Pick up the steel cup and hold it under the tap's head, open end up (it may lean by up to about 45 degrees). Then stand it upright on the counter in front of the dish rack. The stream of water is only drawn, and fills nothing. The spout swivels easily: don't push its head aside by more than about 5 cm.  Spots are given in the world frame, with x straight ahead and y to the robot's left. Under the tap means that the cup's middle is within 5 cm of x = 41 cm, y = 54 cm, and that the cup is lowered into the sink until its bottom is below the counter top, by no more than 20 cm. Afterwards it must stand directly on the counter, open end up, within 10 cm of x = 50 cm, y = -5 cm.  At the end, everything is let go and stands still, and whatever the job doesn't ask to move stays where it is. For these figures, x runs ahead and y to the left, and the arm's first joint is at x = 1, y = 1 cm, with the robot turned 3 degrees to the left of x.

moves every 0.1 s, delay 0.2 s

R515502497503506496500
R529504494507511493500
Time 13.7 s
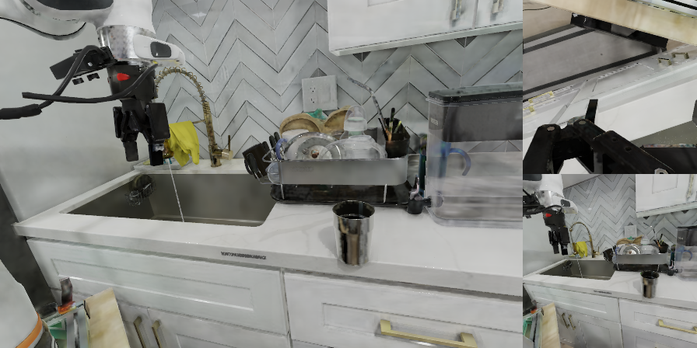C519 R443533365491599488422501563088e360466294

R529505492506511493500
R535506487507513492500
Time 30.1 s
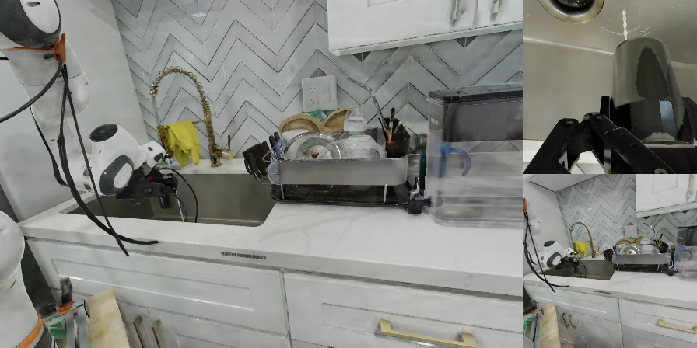C519 R402586474504576565400499507068e401464361

R508510528
R508510524
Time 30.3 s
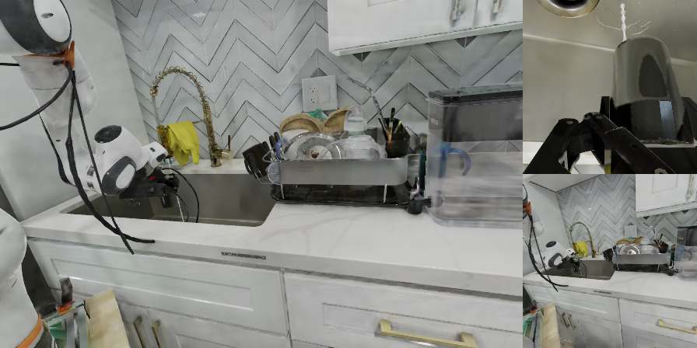C519 R402587478504575566400499507068e401466364

R507510520
R507510517
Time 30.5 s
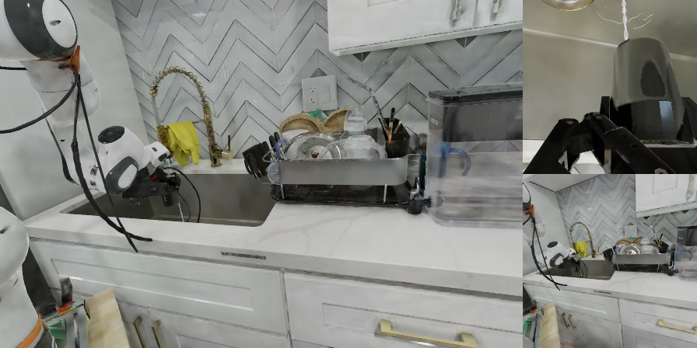C519 R402588482504575566400499507068e401467367

R507510516
R507509515
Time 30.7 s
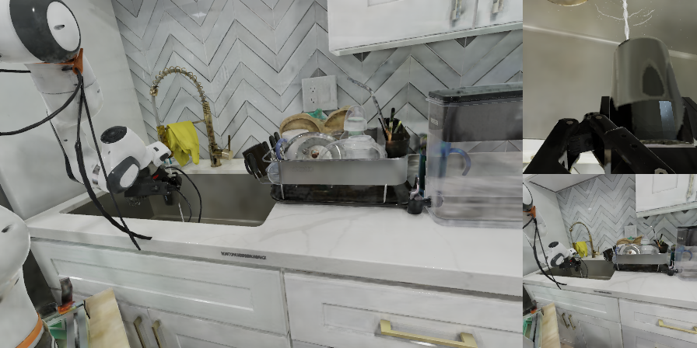C519 R402588484504575566400499507068e401468368

R507509515
R507509512
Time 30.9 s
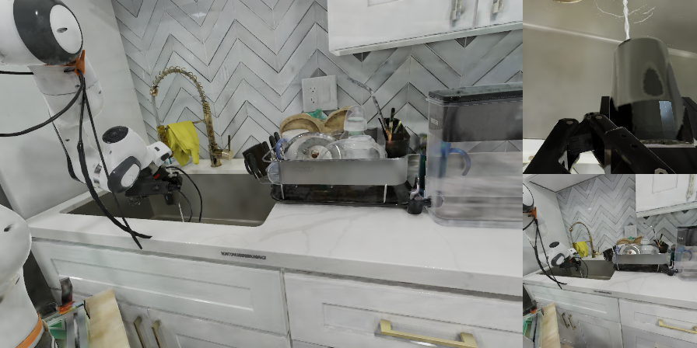C519 R403588486504575566400499507068e401469369

R507509509
R507509506
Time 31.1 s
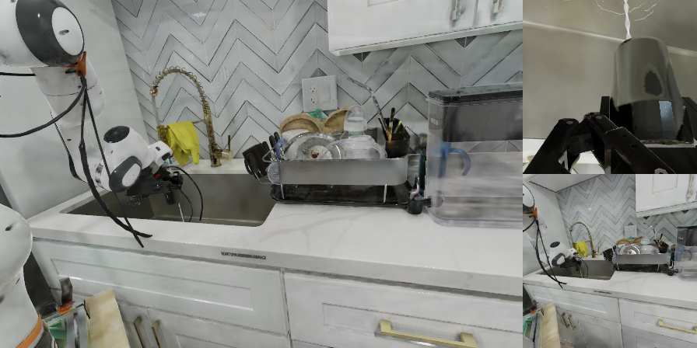C519 R403588487504575566400499507068e401470370

R507509504
R507508503
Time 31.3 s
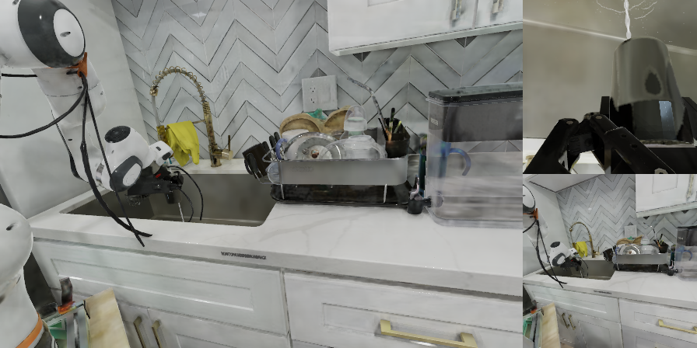C519 R403589488504575567400499507068e401470370

R505507503
R503504503
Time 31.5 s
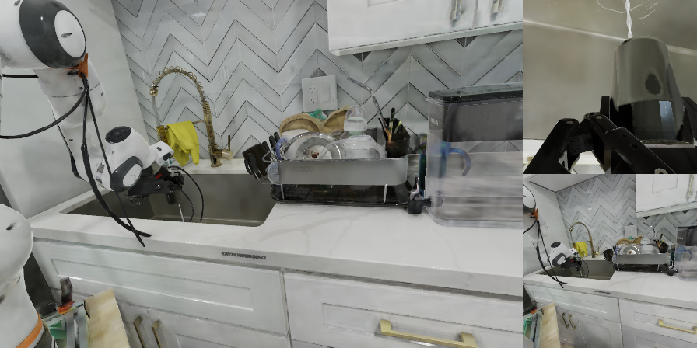C519 R403589488504575566400499507068e401471371

R502502502
hold
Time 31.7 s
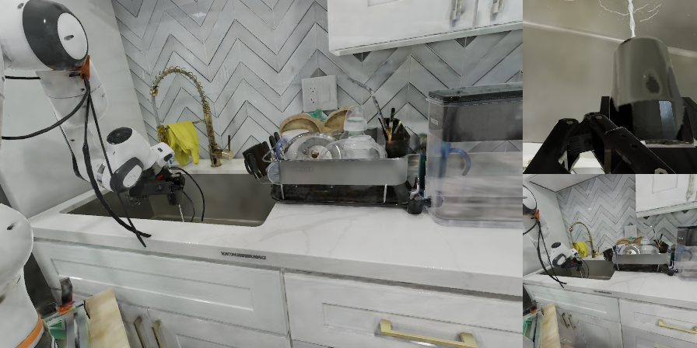C519 R404591489505575566400500508068e401471372

hold
R501498500
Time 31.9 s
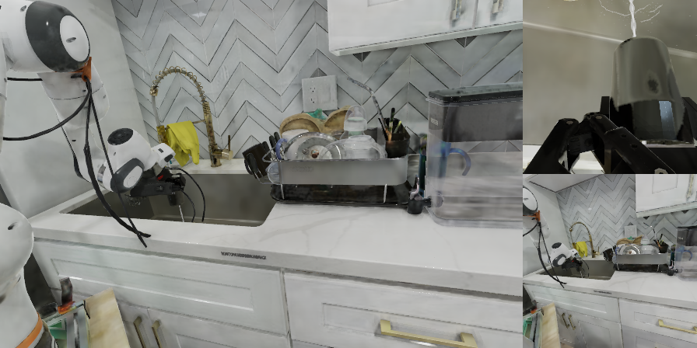C519 R404591489505575566400500508068e401472372

R501498500
hold
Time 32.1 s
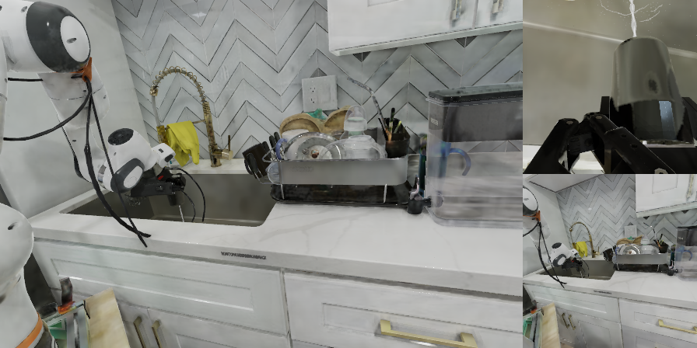C519 R404591489505575566400500508068e401472373

hold
hold
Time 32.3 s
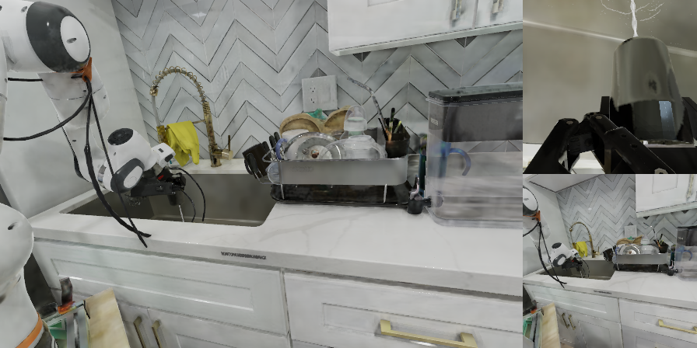C519 R404591489505575566400500508068e401472373

hold
hold
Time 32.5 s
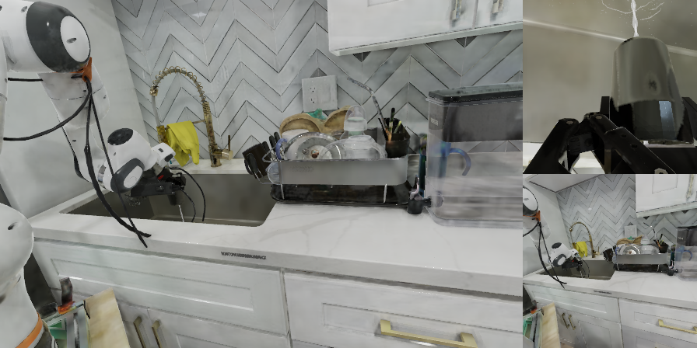C519 R404591489505575566400500508068e401472373

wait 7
R499498484
R498495469
R497493459
R500486451
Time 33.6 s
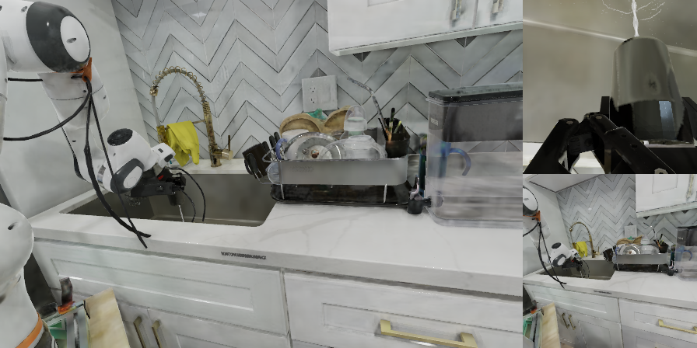C519 R404591488506575566400501508068e401472372

R503479448
R507475445500501501490
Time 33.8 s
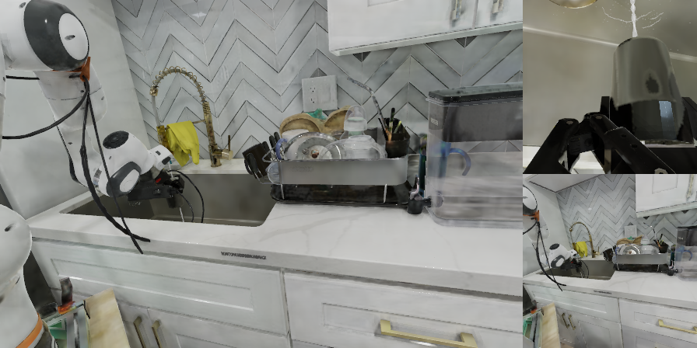C519 R404592484506574566400501508068e402470371

R506479457
R514471455500503501490
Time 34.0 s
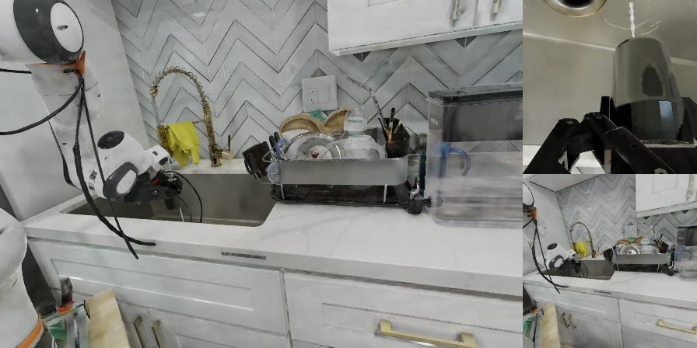C519 R405590478506574567400501508068e403468366

R521464453500505501490
R533455450499508501490
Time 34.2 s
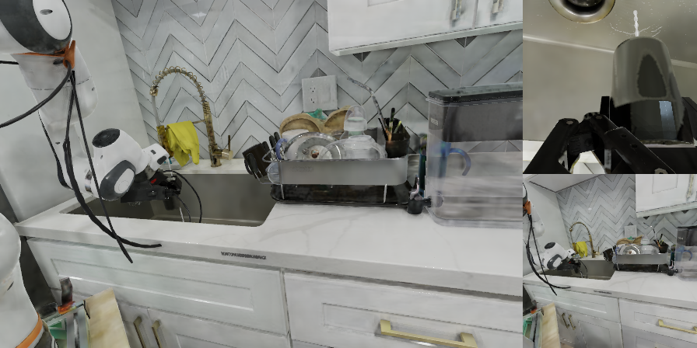C519 R407587472507574567400501510068e403464361

R542451446498510500490
R546451443497512500490
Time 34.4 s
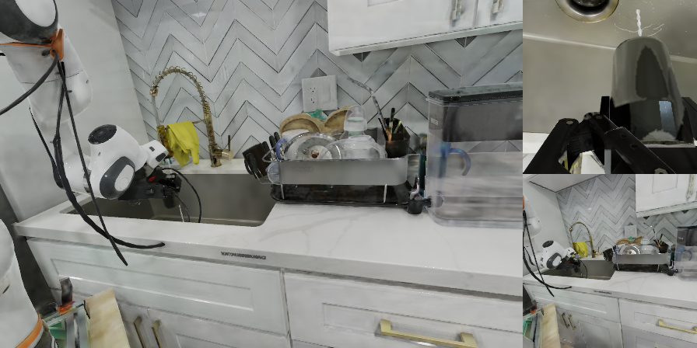C519 R409582468508573568401499512068e402461355

R550454440496514499490
R545463443496514499490
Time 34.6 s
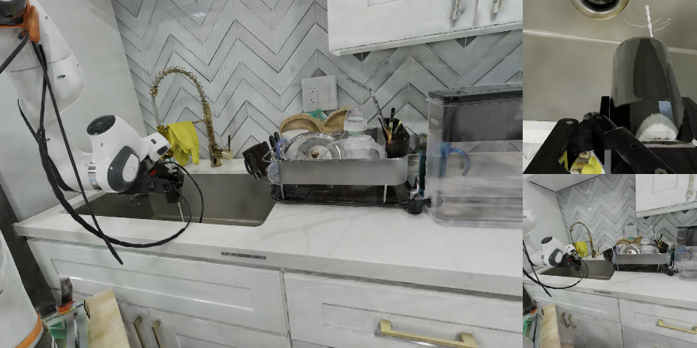C519 R416575462509573568401498515068e399458346

R536470448497513500490
R528477454498512501490
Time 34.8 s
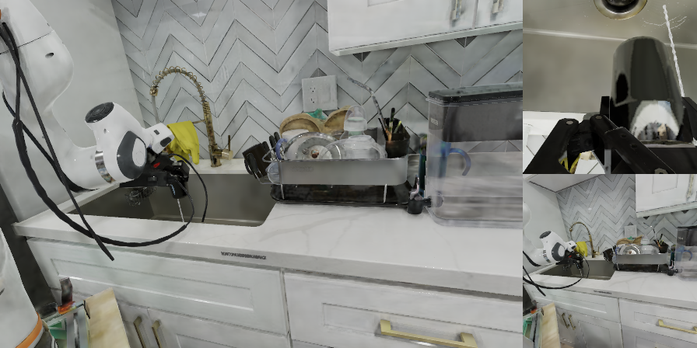C519 R425569455514573567402499521068e396455336

R516486466498508501490
R517490466498508501490
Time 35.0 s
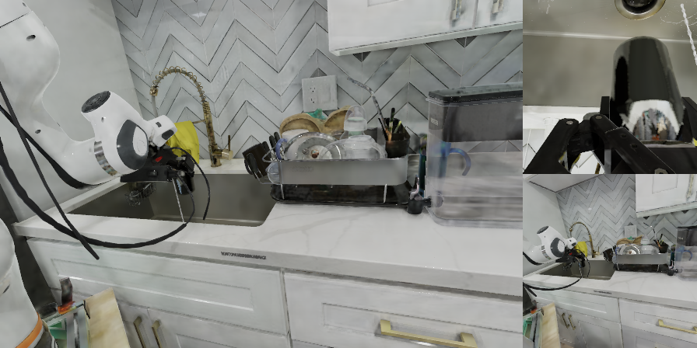C519 R431564449519573566404500527068e393454327

R520492464497509501490
R526492460497510500490
